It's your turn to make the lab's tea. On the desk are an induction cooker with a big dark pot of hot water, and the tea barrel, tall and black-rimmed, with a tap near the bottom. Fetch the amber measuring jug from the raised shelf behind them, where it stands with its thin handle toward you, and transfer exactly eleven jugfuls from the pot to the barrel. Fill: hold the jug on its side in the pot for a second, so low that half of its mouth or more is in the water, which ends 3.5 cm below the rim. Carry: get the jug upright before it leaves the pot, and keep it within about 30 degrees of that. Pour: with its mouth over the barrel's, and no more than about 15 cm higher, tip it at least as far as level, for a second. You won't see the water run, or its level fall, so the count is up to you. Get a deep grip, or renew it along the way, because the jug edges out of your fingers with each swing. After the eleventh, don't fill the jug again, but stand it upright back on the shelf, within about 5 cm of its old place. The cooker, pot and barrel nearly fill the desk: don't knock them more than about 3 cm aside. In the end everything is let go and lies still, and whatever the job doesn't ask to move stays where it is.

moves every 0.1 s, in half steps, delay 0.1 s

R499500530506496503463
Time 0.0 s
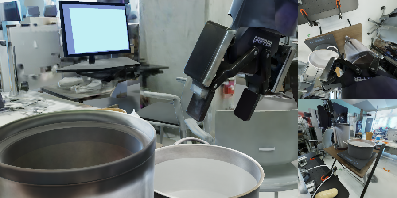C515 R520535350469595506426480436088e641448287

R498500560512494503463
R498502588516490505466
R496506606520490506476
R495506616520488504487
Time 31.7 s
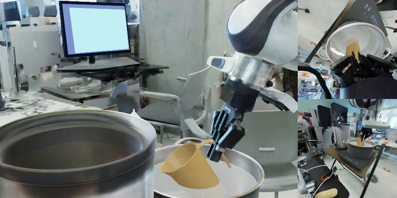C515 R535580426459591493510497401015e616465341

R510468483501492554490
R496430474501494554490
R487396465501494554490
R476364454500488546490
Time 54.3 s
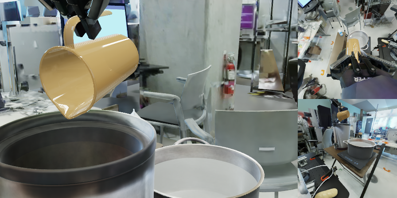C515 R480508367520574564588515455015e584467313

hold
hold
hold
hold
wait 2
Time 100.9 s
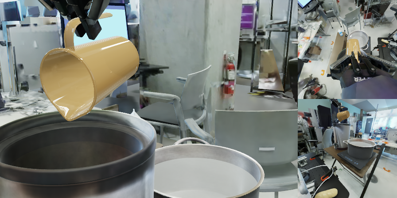C515 R480508367520574564588515455016e584469317

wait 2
R520490524498510502490
R536484547496518502490
R550478565494526503490
R540484550492522503490
R540490550489524505490
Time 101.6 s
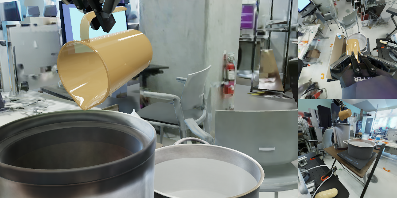C515 R486505376526574563583516447016e585468318

R544496550487526505490
R549498557487528507490
R536502544489524507490
R536508545489522507490
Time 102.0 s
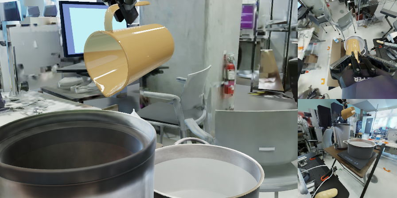C515 R494503385531575558577515438016e586469321

R540512546489524507490
R549516555489526507490
R537514540491522505490
R538518542491522505490
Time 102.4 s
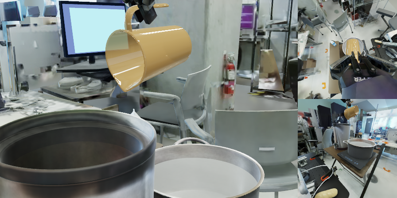C515 R501505394536577552571514431016e588469324

R540524542489524507490
R546530550489528507490
R535526539489524507490
R525546532489524507490
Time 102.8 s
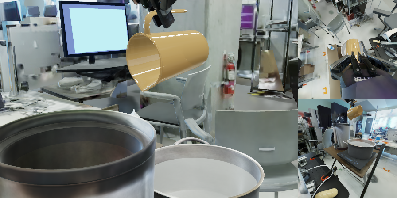C515 R509507402541579547563513424016e589470327

R516566524489526507490
R512586525489528507490
R504572518491522507490
R501580516491520507490
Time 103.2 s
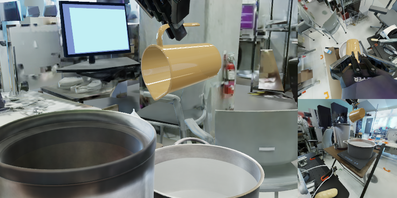C515 R513515407545580540555511417016e590471330

R499586514491520507490
R499598514491520507490
R495580512493516507490
R497584514493516507490
